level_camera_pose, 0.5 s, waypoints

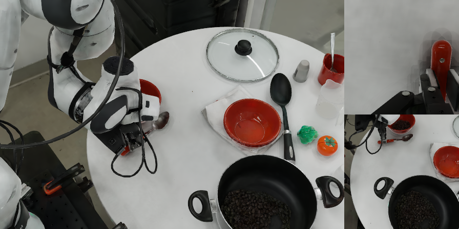R -120 1055 662, 0 100 0, -70 0 71, 15. Camera 1072, 0 81 59, 100 0 0
R470764415500600500430500571015

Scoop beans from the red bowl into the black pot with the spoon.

R470752416494600499452498588000
